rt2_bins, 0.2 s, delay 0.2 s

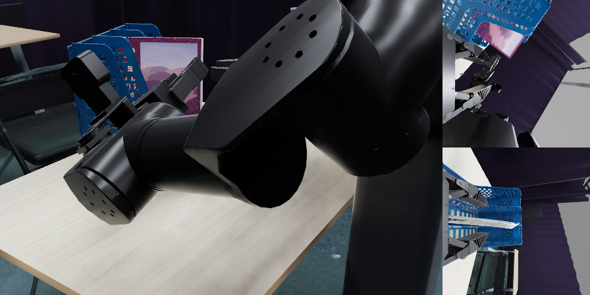R 384 -19 203, 90 44 -4, 44 -90 -5, 59. L 290 195 255, 23 -95 23, -81 -5 59, 50. Camera -188 794 454, 52 -76 -39, -82 -57 0

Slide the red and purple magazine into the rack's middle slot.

0 122 125 129 128 128 128 93 128 128 128 128 128 128 121
